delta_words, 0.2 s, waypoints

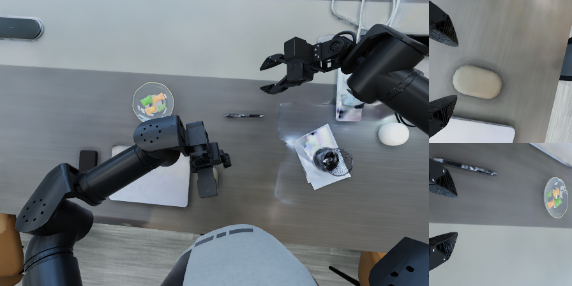R 113 705 194, -63 78 -1, -1 0 100, 55. L -52 733 -110, 8 90 -42, -98 0 -19, 75. Camera 787, -6 100 -3, 100 6 0

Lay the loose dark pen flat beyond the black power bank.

R right 21 away 16 cw 1 tipleft 3 open 5 L right 11 up 2 away 43 ccw 17 tipleft 1 close 11
